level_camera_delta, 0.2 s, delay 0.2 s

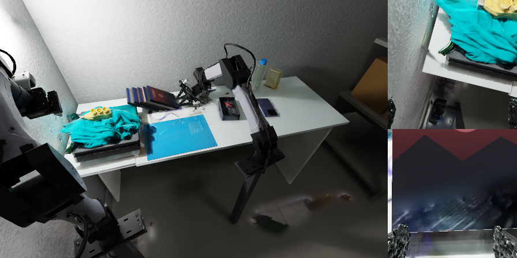R -84 650 855, -85 45 -27, -26 7 96, 69. L -434 355 392, -23 88 42, 88 1 48, 94. Camera 669, 0 72 70, 100 0 0

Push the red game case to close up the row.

R473503501507501499501 L500500500
